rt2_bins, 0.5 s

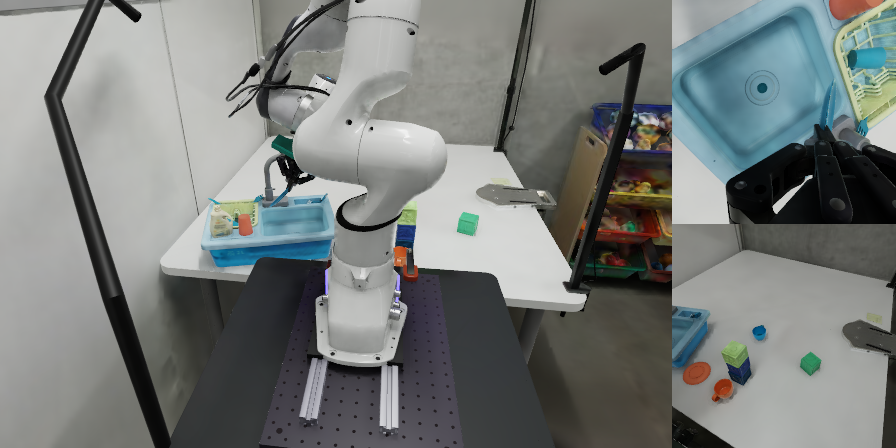R 446 247 195, 8 36 -93, 21 91 37, 2. Camera -662 -32 725, 86 11 -50, 13 -99 0

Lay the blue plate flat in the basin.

0 123 133 119 125 129 126 255
